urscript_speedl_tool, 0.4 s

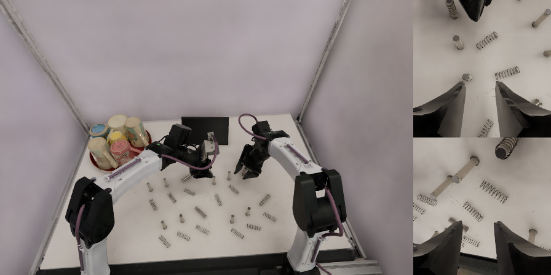R 115 754 470, -34 91 22, 84 40 -36, 39. L -6 710 456, 82 57 5, 8 -3 -100, 36. Camera 859, -2 75 66, 100 3 0

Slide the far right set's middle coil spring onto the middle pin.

speedl(in_tool([-0.032, -0.014, 0.013, 0.16, 0.33, -0.62]), a=5) # right
rq_move(144) # right
speedl(in_tool([0.005, 0.000, -0.002, 0.00, 0.00, 0.01]), a=5) # left
rq_move(147) # left
